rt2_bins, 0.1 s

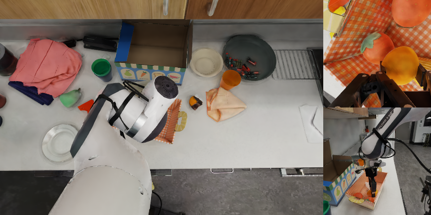R 550 159 51, -16 35 -92, 57 -73 -38, 46. Camera 416 -4 795, 29 9 -95, 30 -96 1

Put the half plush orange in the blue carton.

0 128 128 128 128 128 128 240
